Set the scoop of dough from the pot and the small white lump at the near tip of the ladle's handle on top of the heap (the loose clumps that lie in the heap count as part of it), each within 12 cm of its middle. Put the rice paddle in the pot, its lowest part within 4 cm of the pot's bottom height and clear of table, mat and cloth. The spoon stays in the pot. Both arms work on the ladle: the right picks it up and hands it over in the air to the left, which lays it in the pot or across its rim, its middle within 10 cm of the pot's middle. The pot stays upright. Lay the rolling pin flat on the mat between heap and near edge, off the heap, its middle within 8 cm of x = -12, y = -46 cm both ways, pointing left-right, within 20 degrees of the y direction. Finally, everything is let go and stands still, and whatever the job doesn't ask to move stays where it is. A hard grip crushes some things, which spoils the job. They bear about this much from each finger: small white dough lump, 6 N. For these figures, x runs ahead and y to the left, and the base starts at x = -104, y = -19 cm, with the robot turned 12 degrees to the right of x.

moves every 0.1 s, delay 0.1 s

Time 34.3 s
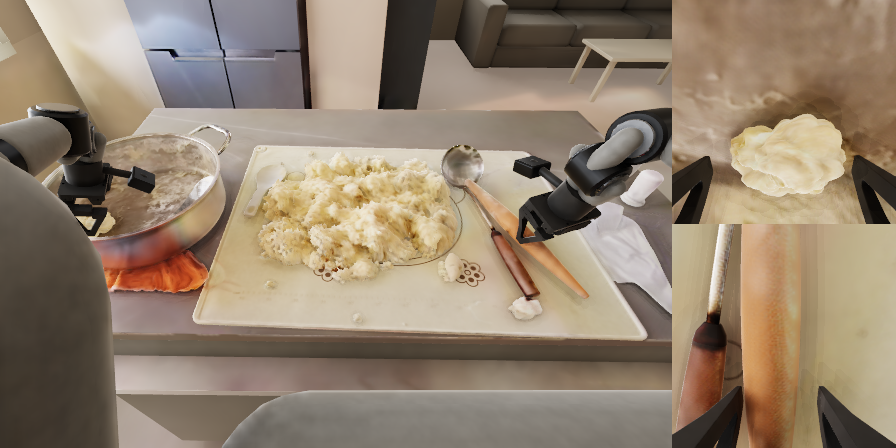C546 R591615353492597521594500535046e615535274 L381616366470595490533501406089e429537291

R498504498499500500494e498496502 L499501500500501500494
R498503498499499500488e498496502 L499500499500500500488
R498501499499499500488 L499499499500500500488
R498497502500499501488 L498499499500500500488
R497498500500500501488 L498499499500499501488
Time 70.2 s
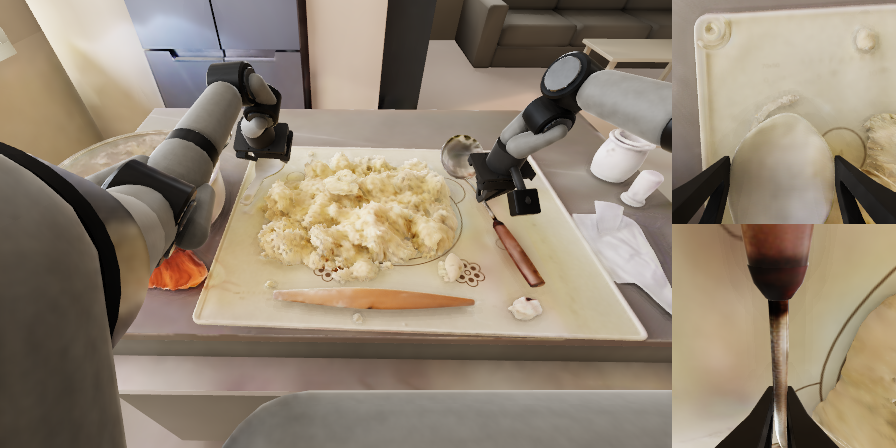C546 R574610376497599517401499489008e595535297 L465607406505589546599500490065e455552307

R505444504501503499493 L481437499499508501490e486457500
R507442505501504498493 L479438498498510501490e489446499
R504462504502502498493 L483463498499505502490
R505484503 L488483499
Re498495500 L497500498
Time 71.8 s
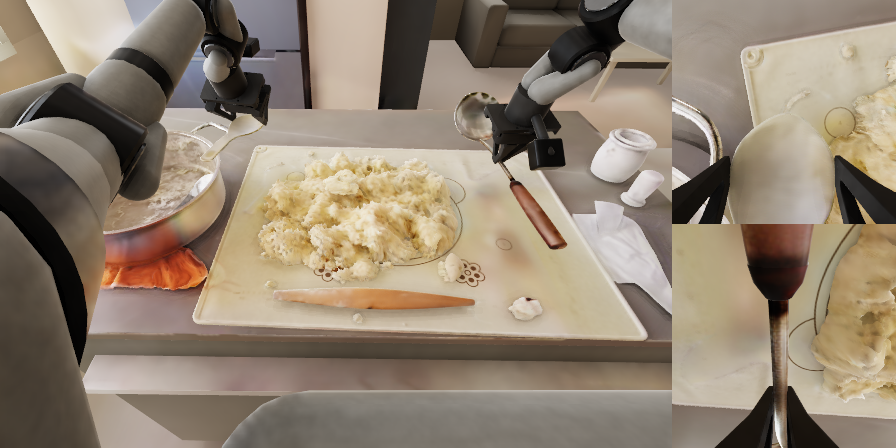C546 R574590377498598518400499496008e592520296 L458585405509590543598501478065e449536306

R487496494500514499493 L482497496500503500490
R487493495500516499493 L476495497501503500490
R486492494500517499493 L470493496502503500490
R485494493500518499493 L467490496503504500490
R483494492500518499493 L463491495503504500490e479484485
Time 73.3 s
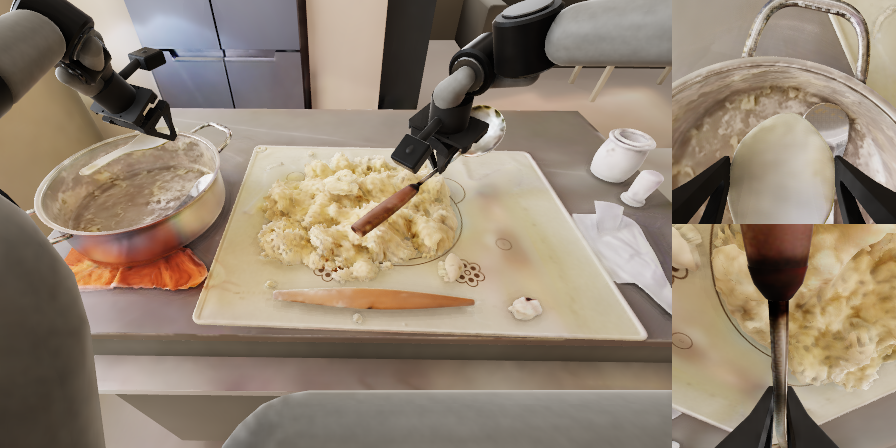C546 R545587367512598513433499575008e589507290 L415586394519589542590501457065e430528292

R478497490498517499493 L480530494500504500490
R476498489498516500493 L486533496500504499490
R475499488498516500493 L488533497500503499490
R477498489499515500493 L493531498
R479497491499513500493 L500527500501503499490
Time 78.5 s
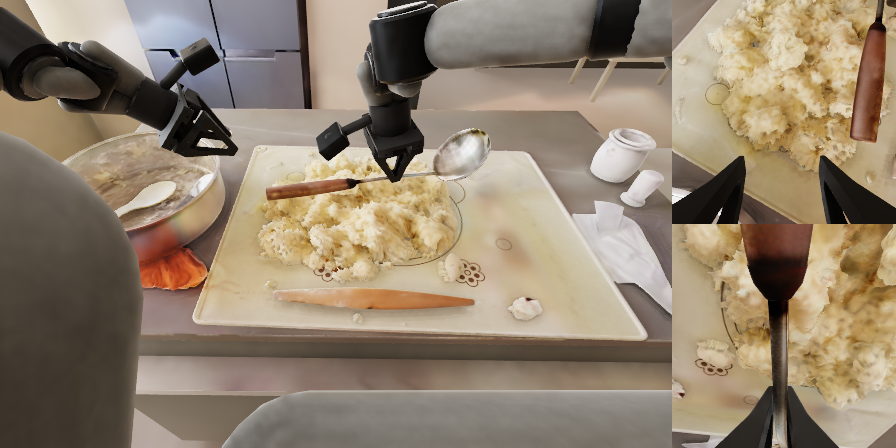C546 R525585359518598502483501599008e573507298 L463572363568568527540497408047e414519264

L521499489501506497500
L518501491501505498500
L526503488502506497500
L533505485503508496500
L522504490502506497500
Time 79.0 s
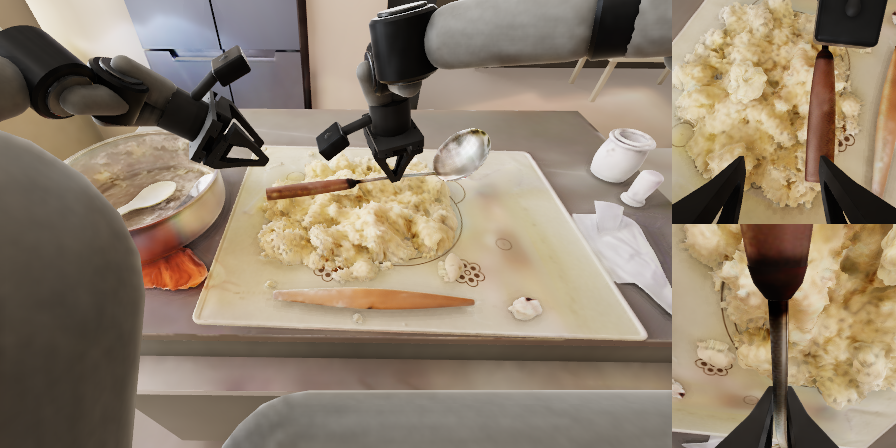C546 R525585359518598502483501599008e573507298 L477572356575563520527498404047e413519263

L516506496501504498500
L516509498501503499500
L517510498501503499500
L515508497501503499500
L512505498501503499500
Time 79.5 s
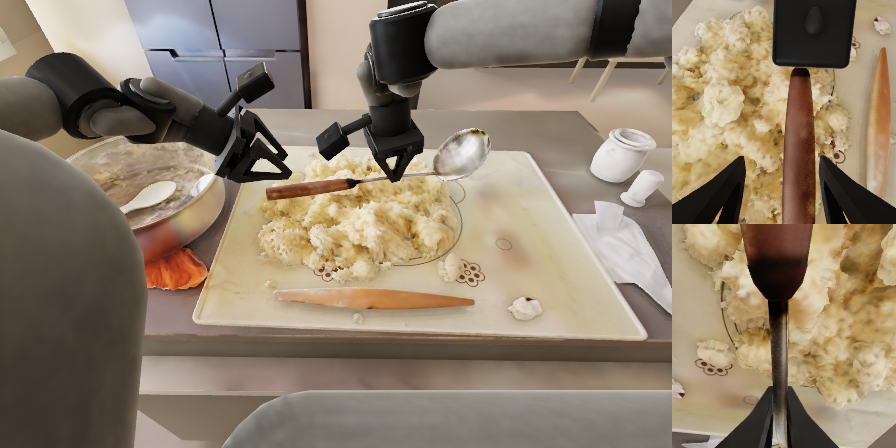C546 R525585359518598502483501599008e573507298 L483576355578561517522499403047e413522265

L510505498
L509505498501502500500
L508505499501502500500
L508505499501502499500
L509505499
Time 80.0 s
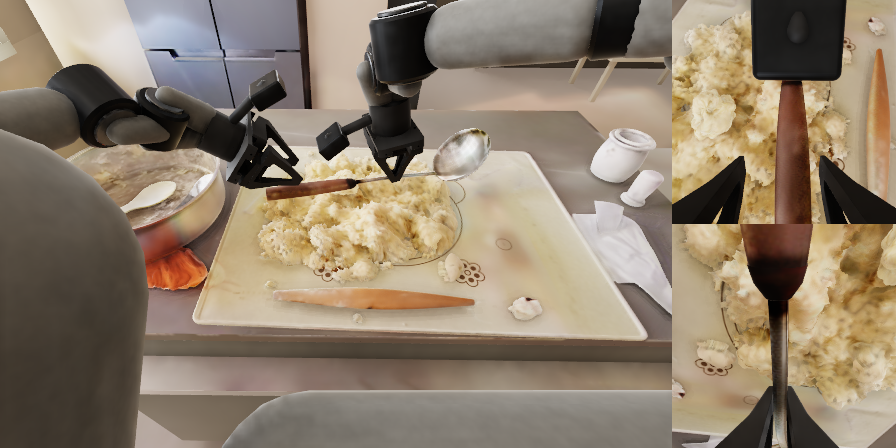C546 R525585359518598502483501599008e573507298 L487578354579560515519500402047e414524266

L505503499
L503501500
hold
hold
L509506500501501501500
L515510499
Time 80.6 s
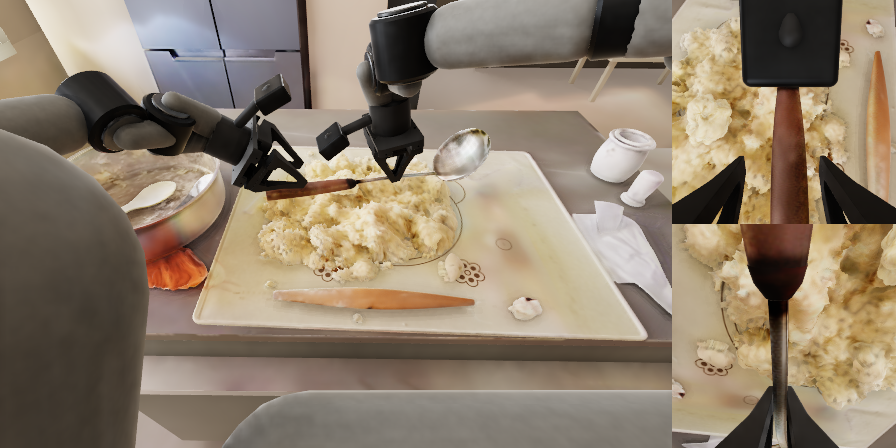C546 R525585359518598502483501599008e573507298 L489579354579559515518500402047e414525267

L516510497
L512510499
L509508501
L508507500
L506507500
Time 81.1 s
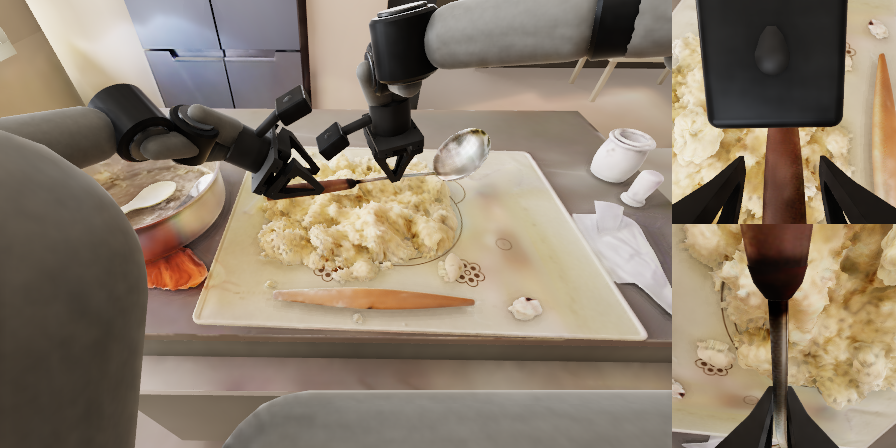C546 R525585359518598502483501599008e573507298 L495582354580559514517501401047e415529270

L505506501
L506507501
L504506501
L503505500
L502505501
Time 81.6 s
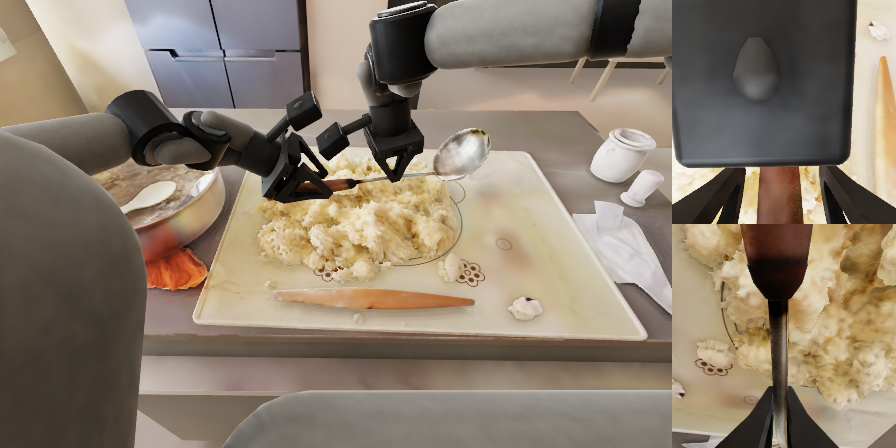C546 R525585359518598502483501599008e573507298 L498584354580559514516501401047e415531272

L502504500499500501460
L501504500499500501460
L499503501499499501467
L499503500499500501476
L499503500499500501476
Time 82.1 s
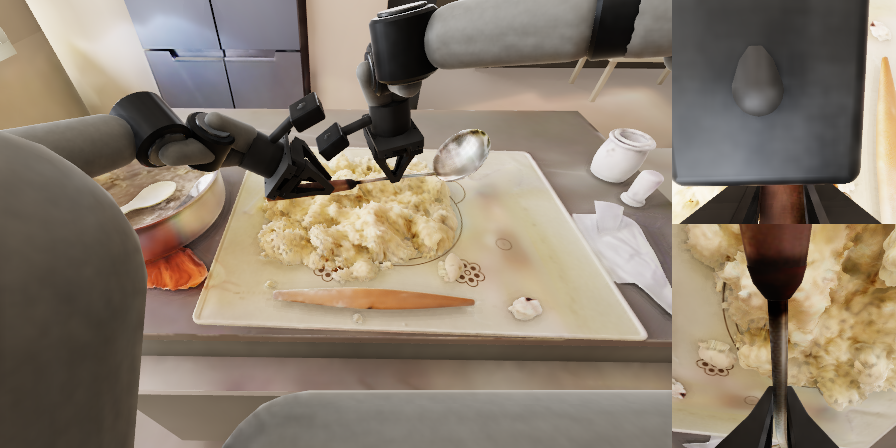C546 R525585359518598502483501599008e573507298 L499584354580559514516502401025e415531272

L499503500499500501476
L498502500
L498502500
L498501500
L498501500
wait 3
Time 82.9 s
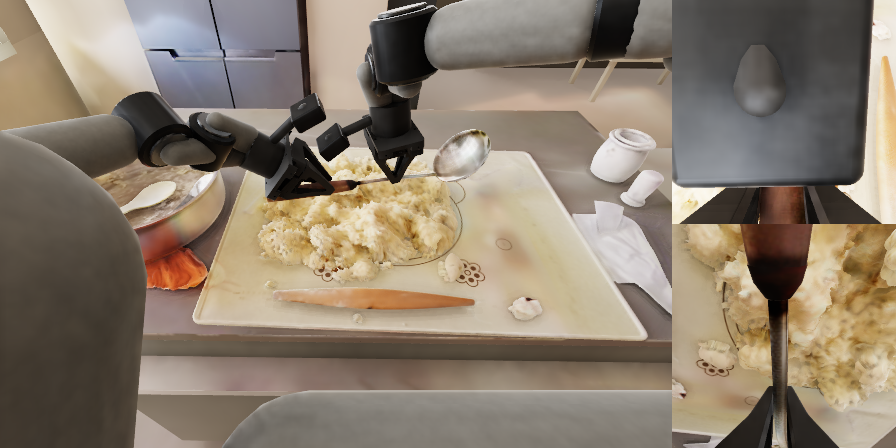C546 R525586359518598502483501599008e573507298 L499585354580559513516501401025e416532273

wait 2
R500499500501500500529
R500499500501500501529
R501499500500500500524 L501498500
R503502500500500500505 L505492500
R503502500 L504494500
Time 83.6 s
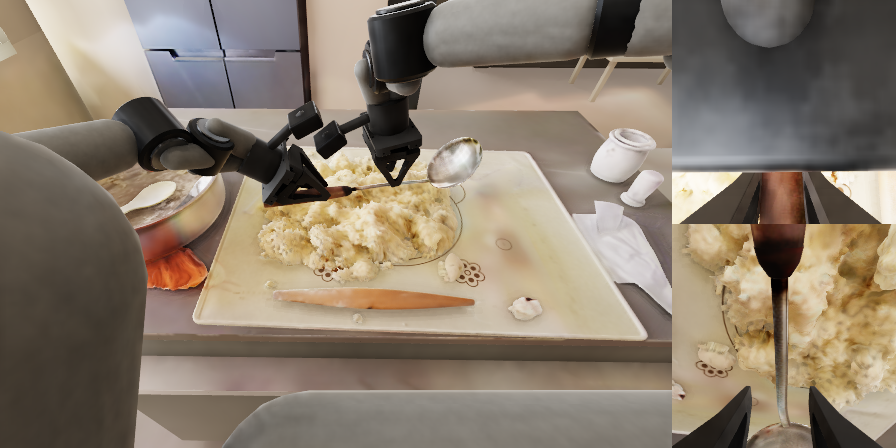C546 R524585359517598503483500599035e573507298 L497588354578561513517499401025e416532273

R502501500 L503494500
L503495501
R511495502 L502496501
R521488504 L501496501
R527478497500500500508 L501497500
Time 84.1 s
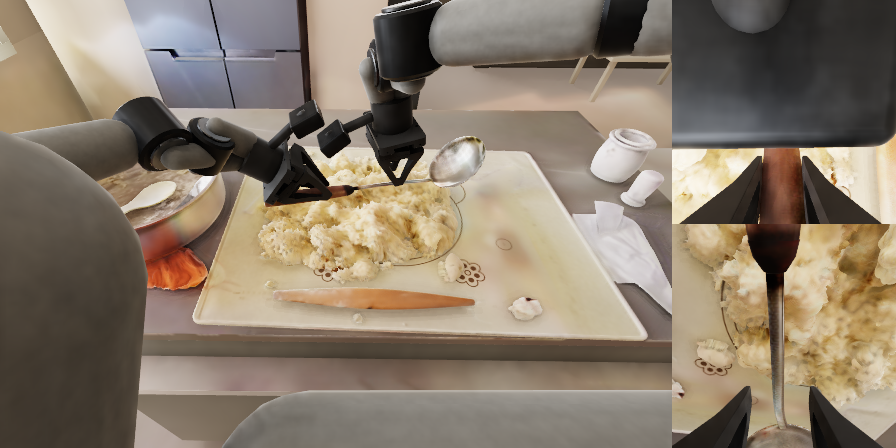C546 R527584360517599503483500599036e575506297 L498587353579560513516500401025e416532273

R524472489499499500508 L501498500
R518473485498498500505
R515483477499498501505
R513491467499497502500
R513495462498496502500
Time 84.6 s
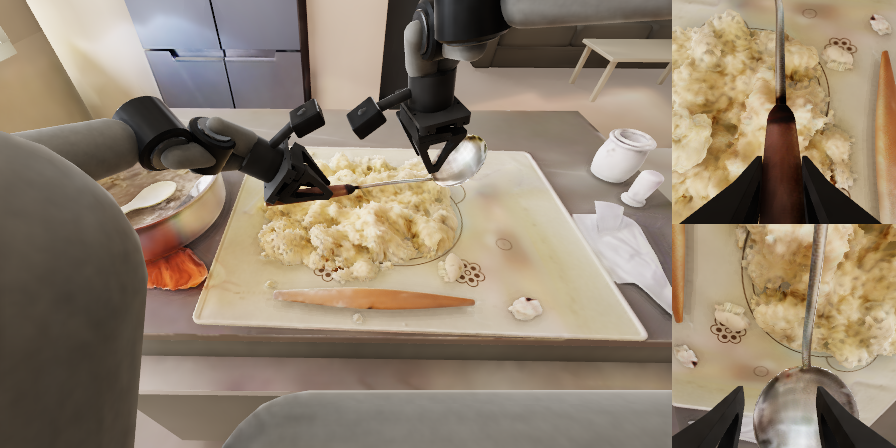C546 R536574353516599503480500598045e584499288 L498587353579560513516500401025e415532273

R511495477
R517502484500497503500 L492497500500497500490
R523511483500494504500 L485495500500495500490
R531517479498494504500 L480495501500493501490
R522511487498497502500 L486497501500495501490
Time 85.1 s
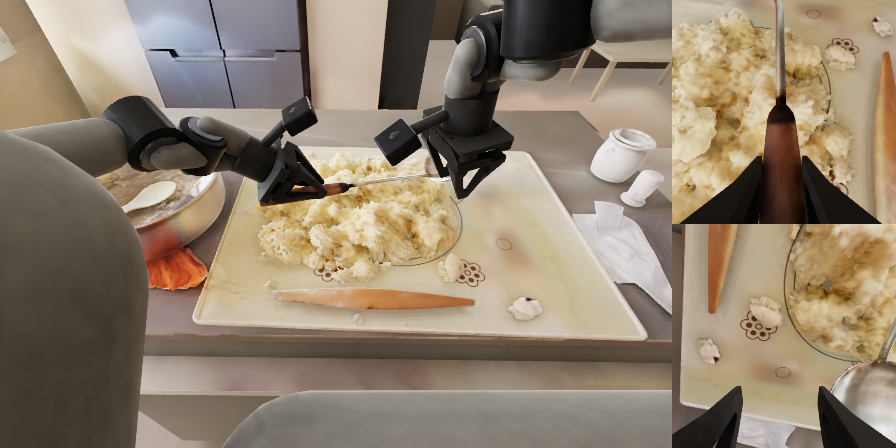C546 R546577340510599502471501596047e595497275 L494586353578560517522499402025e414529269

R521512488499497502500 L480495500500494501490
R522515485499494503500 L471491500500491501490
R530519481498494504500 L462490501500488502490
R523514488499497503500 L472493501500491502490
R521512488499496503500 L474494499500493502490
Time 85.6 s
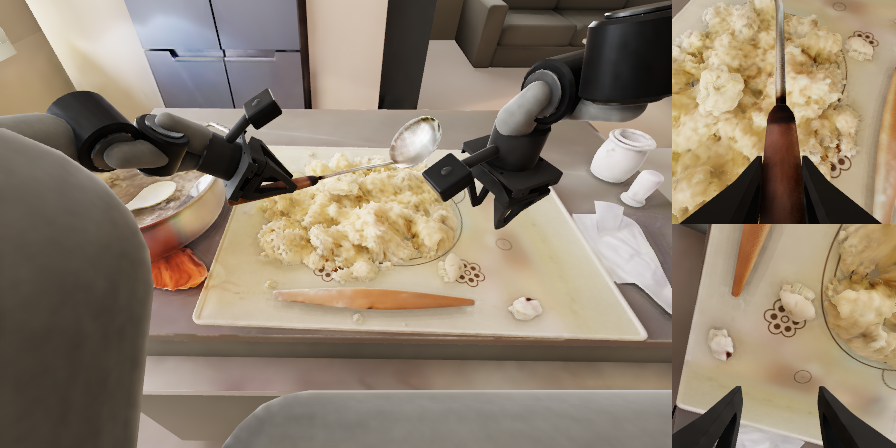C546 R556583334506600501465501594047e603499266 L482583354575561526534499406025e413523263

R522515485499493503500 L470494498499492501490
R530519482498494503500 L461493499499489502490
R522515487498497503500 L470496500500491502490
R511508493 L471498500500492501490
R507506496 L467499499500491501490
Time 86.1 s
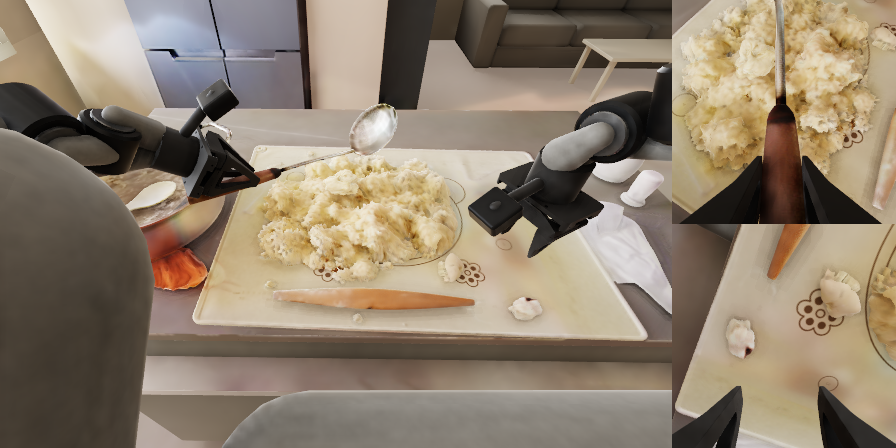C546 R566590328501600500457500590047e608501257 L469579353570561536547499411025e413515255

R506506497 L460499498499490502490
R504507496 L468500499499492502490
R504506496499499501500 L470499499499493501490
R505507496 L467499498499492501490
R507509496500499500500 L460499497499490501490
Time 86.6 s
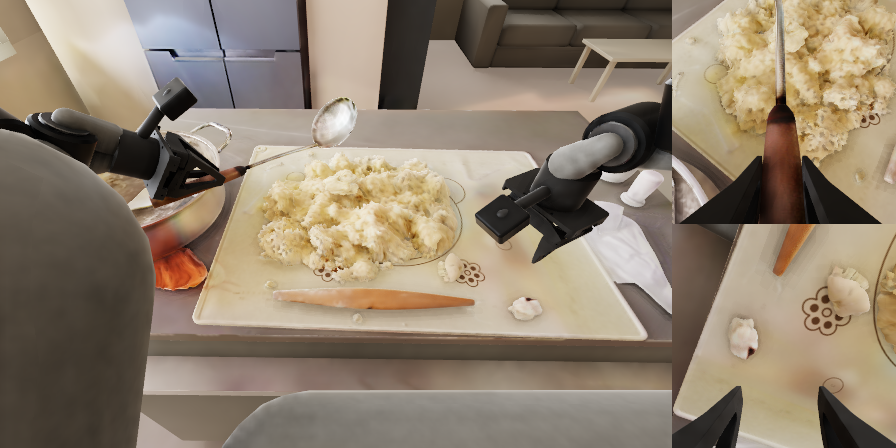C546 R568592327500600500456500590047e609501255 L455579353564563544557499418025e413511250

R505506497 L469500498499493501490
R505505497 L471499498500493501490
R505506496 L468500497499493501490
R507509495499499501500 L460500496499491501490
R505506496 L469501497498493501490
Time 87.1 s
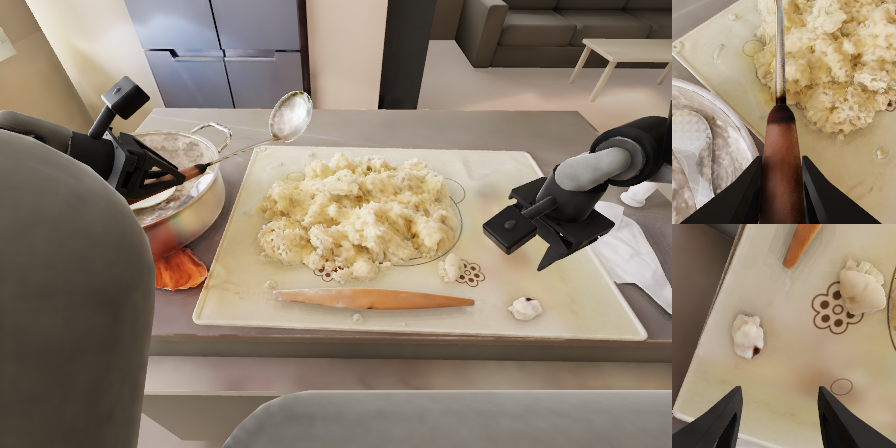C546 R570595325500600501455499589047e609502254 L439578352557563552568500426025e414507246

R506505497 L473501496498493500490
R506506496 L468502495498492500490
R506509495 L460502495498490501490
R504507496 L468502496498493501490
R504507497 L473502496498494501490
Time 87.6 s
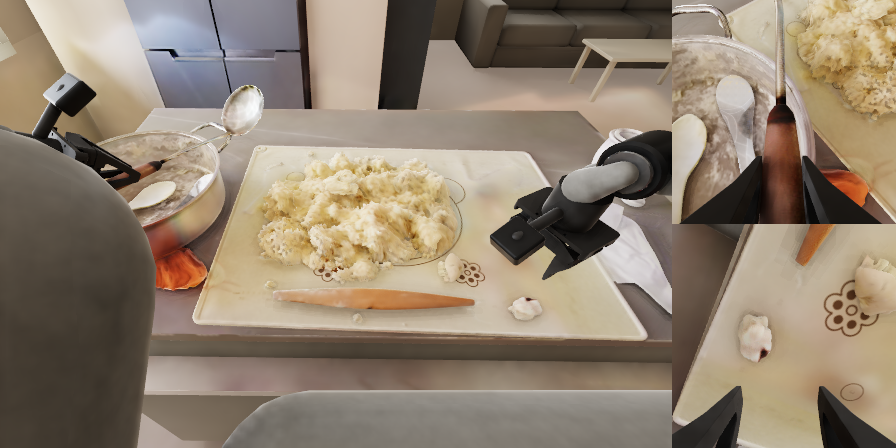C546 R573598324499600500455499589047e610502253 L423577352548564559577501436025e415505244

R505507497 L468502495498492501490
R506509496 L460502495498490501490
R504507497 L468502495498493501490
R504507497 L472507495495495502490
R505508496 L469509495492496503490
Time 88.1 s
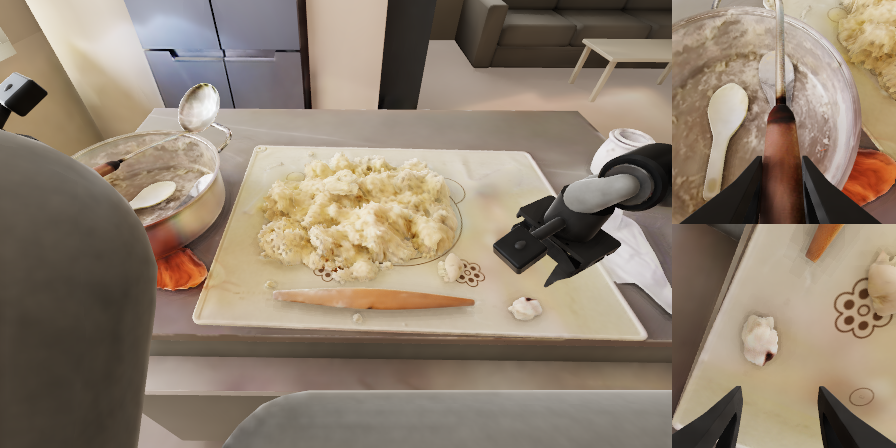C546 R574601323499600501455499589047e610503253 L408577351540566563584501446025e415505244

R506510495 L461511495491494505490
R504507497 L475509496494496504490
R504508497 L483515497491499504490
R504509497 L483519497488500506490
R505510495 L480519498488500506490
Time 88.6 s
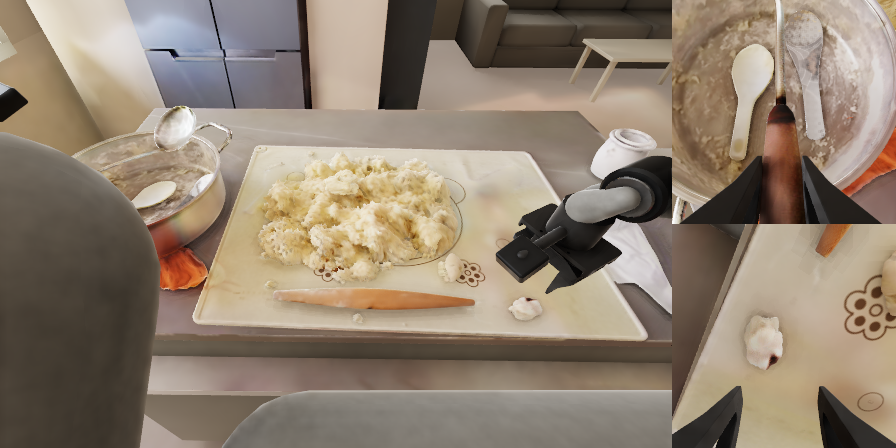C546 R576604322499600501455499589047e610504253 L395580350531576557587502450025e414507247

R503506497 L488514496492500503490
R503505497 L495514499493500503490
R503505497 L498516499493499503490
R504506497 L498514501494499503490
R503504498 L497512500494499503490
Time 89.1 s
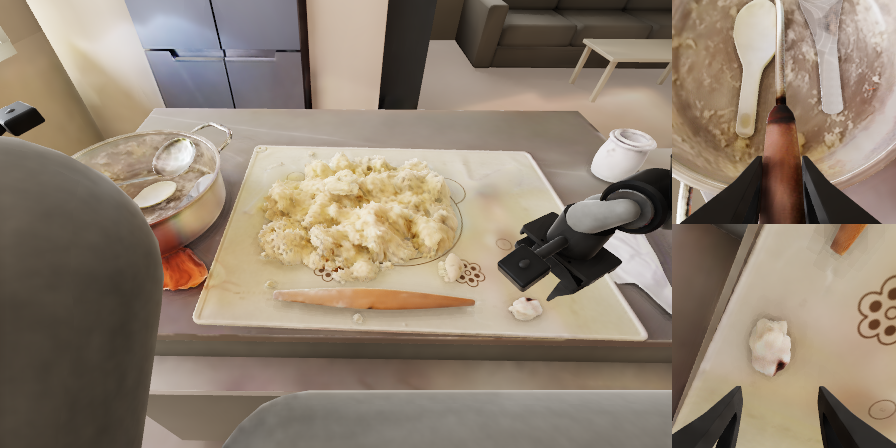C546 R577607321499600500455499589047e611505254 L391588350526584547586501450025e413512252

R503503498 L495510500495499503490
R502504497 L497509500495500502490
R502504497 L497510499495500502490
R502504498 L497510499495499502490
R502503499 L497508498496499502490
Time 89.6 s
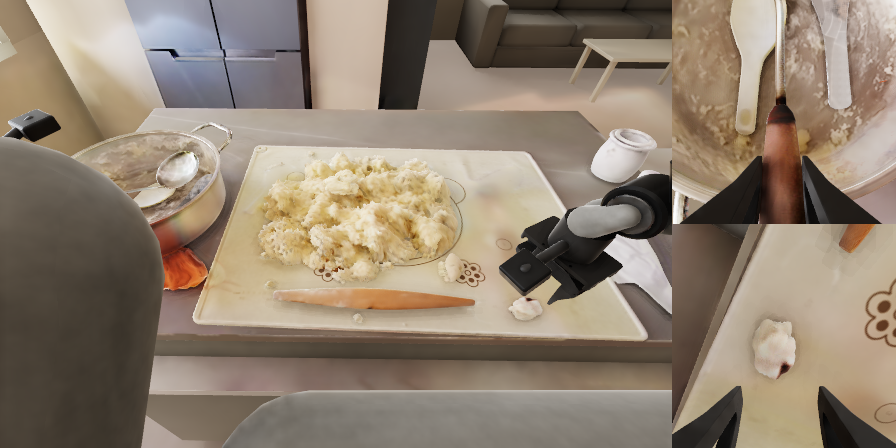C546 R578608320499600500455499589047e611505254 L391592351523588541586501450025e412515255

R502502498 L498504498497499501514
R501502498 L498502498498499500514
R501501498 L497502497499500500514
L497503496
L498503496
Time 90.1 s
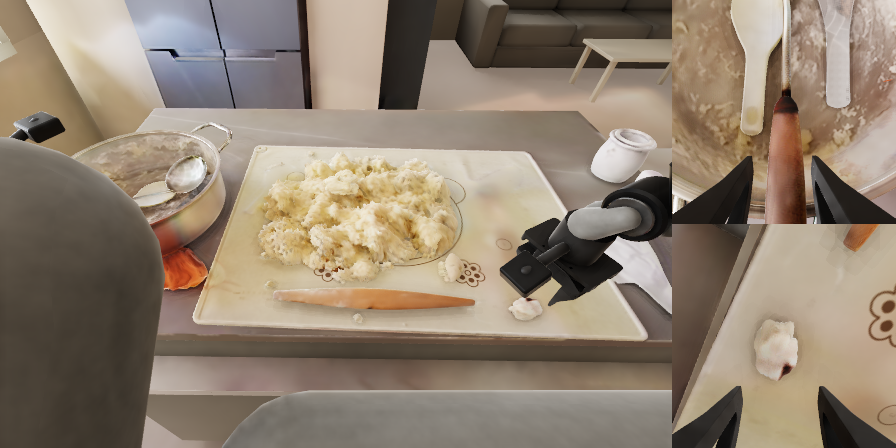C546 R578608320499600500455500589047e611505254 L391593352522589540587501450037e412516256

L498502497
L499502497
L499501498
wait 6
R498510498499499500500 L499489499
R495520495 L498478497
R495521495 L496466495
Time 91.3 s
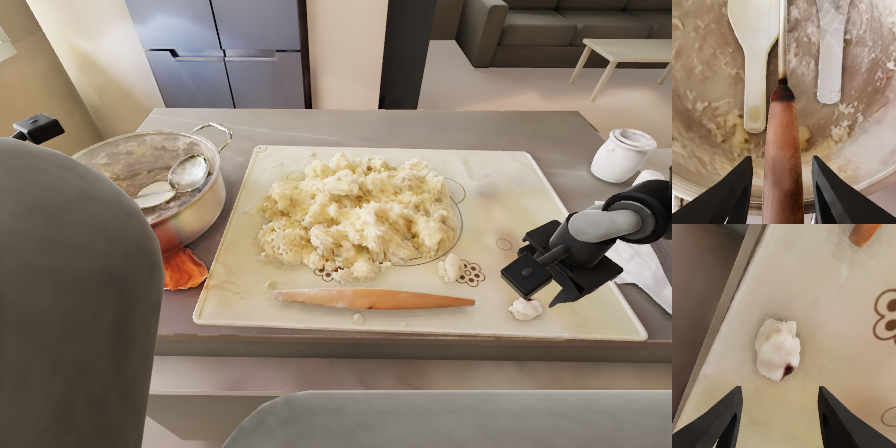C546 R579612319499600500455500589047e611506255 L390591350523589539586499450038e412515255

R494514498 L495459494502499500500
R498508503 L496460495
R499506503 L496465496503499499500
R498505502 L498472497503500498500
R498503503 L499477497503500498500
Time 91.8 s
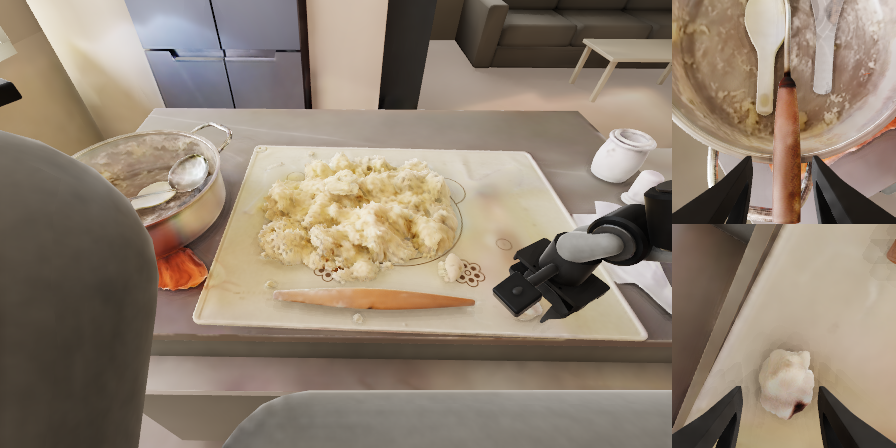C546 R578618318499600499454501589047e611509258 L387577347523589540587500451038e414508250

R498502503 L499480499504500499500
R498501503 L499482500504500499500
R497501502 L501485500503501499500
R498501502 L502488499
R498501502 L501489500
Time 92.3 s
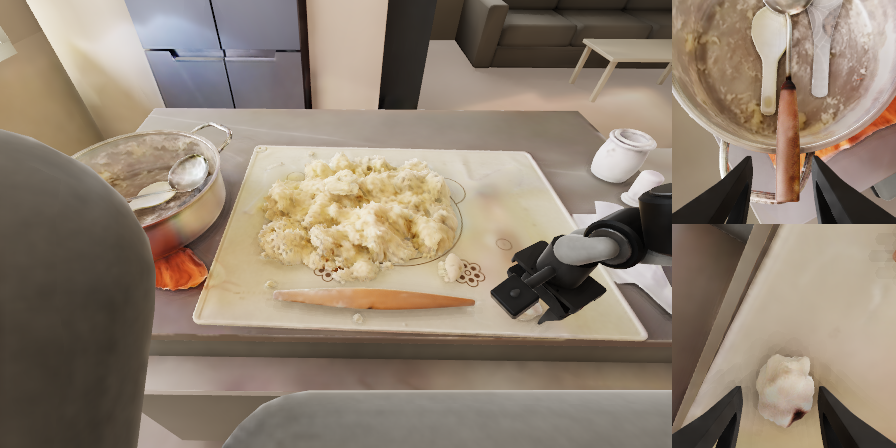C546 R578619318499600499454501589047e611509259 L386570346524587544587501451038e414506248

R498501502 L502489500502501499500
R498502502 L502492501
R498503502 L501493501
R499503502 L502496502
R499503502 L502496502
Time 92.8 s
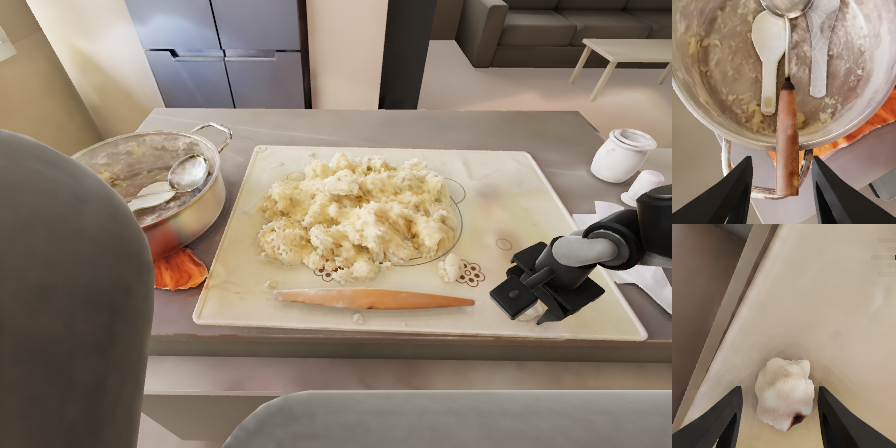C546 R577619318499600499454501589047e611509259 L386568345525586544587501450038e415505247

R499503502 L502496501
R499502502 L502496502
R499502502 L501496501
R499503502 L501497501
R499503502 L501498501
